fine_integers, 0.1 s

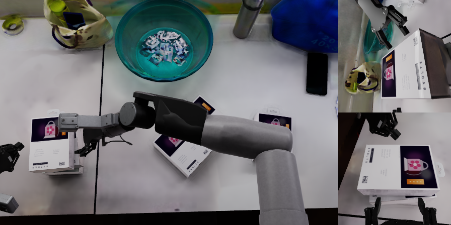R 365 257 148, -5 74 -67, 100 7 0, 70. L 345 427 156, 76 -47 -45, -53 -5 -85, 0. Camera 147 -9 1021, 32 -1 -95, -2 -100 0
36460,25651,14772,-16535,-17718,-7356,6995,34524,42720,15611,-14894,18869,-14012,0

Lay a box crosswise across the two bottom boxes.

36344,26082,13209,-16553,-17743,-7322,7024,34558,42414,14146,-14882,18875,-14012,0
